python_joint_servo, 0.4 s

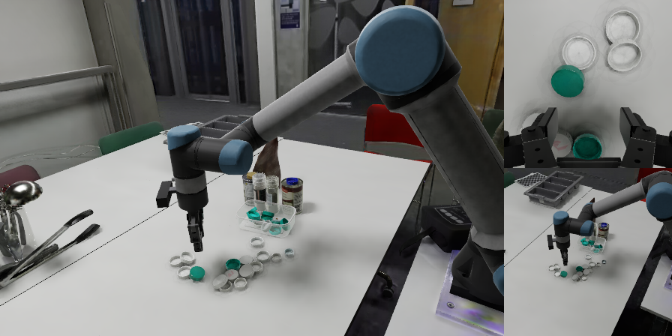R joints -167 -55 88 -124 -90 -28, 626 285 104, 1 0 -100, 66 -75 1, 52. Camera 69 754 617, 56 -72 -41, -80 -59 -6
arm.servo_j([-2.910, -0.956, 1.538, -2.162, -1.574, -0.489])
arm.gripper.move(0.052)

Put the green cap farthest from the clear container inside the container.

arm.servo_j([-2.871, -0.912, 1.529, -2.187, -1.567, -0.390])
